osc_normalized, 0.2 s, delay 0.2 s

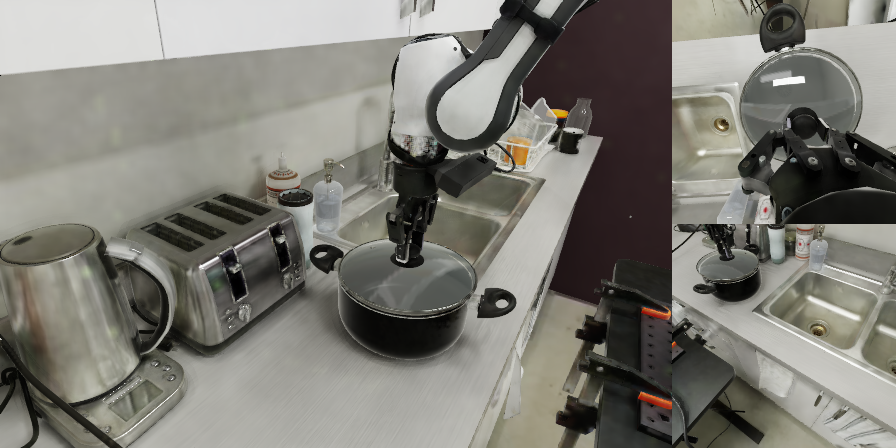R 506 18 160, -4 1 -100, 11 99 1, 46. Camera 275 620 537, 48 -75 -46, -84 -55 2

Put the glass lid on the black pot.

[-0.001, 0.001, -0.005, -0.004, 0.000, 0.000, 0.87]
